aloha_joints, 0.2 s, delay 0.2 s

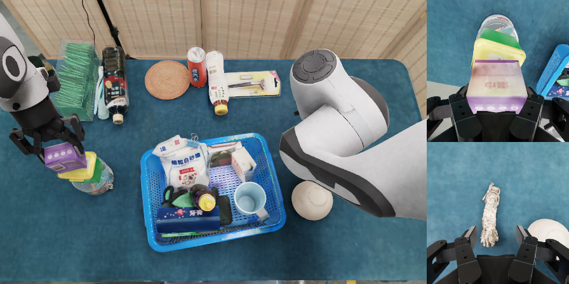R joints -5 2 13 -141 -36 138 69, 479 -250 162, 8 -38 -92, -98 -21 0, 55. L joints 31 -4 -11 -135 -2 104 -45, 347 373 215, -42 -17 -89, 36 -93 1, 64. Camera 148 7 854, 38 3 -92, 9 -100 0
[0.536, -0.076, -0.189, -2.363, -0.028, 1.822, -0.784, 0.75, -0.093, 0.030, 0.221, -2.460, -0.635, 2.416, 1.200, 0.65]

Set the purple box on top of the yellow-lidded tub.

[0.536, -0.060, -0.188, -2.383, -0.027, 1.868, -0.782, 0.78, -0.093, 0.030, 0.221, -2.460, -0.635, 2.416, 1.200, 0.65]
